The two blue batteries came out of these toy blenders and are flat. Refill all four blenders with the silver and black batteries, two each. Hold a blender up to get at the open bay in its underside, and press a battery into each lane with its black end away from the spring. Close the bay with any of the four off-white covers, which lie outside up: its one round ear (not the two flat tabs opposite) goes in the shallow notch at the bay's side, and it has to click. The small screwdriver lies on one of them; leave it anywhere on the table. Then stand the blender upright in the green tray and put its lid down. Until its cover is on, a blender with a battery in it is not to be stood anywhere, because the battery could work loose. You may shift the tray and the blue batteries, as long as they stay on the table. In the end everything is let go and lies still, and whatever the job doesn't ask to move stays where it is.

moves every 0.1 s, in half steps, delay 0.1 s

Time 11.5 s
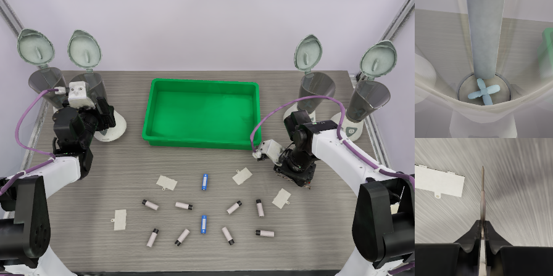C560 R572701335495600499540502592005 L422677383498526597599487506061

R520522556504494500496 L526466450475488462490
R513512541504494500496 L528472446473486462490
R506502528506494500496 L530472444473486462490
R502492522506496500496 L532470440473486462490
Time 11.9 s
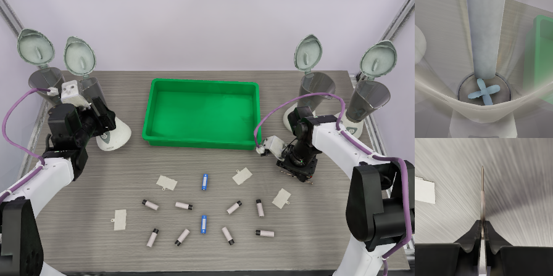C560 R575705339496600497539504592005 L426676374498542591595472515061

R501490520508496501496 L534468438473486462490
R501490520506496500496 L537470436473486462490
R501490518506496500496 L541472433473486462490
R499490516506498500496 L547476431471488460490
